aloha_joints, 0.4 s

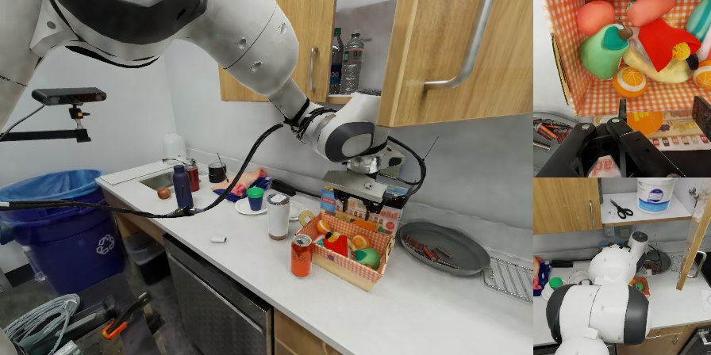R joints -7 37 -6 -93 17 142 -28, 730 -144 191, 24 7 -97, -7 100 5, 61. Camera 166 -342 531, 65 66 -38, 71 -71 -2
[-0.123, 0.639, -0.112, -1.629, 0.297, 2.472, -0.480, 0.70]

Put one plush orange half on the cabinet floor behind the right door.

[-0.162, 0.933, -0.091, -1.242, 0.307, 2.370, -0.473, 0.70]
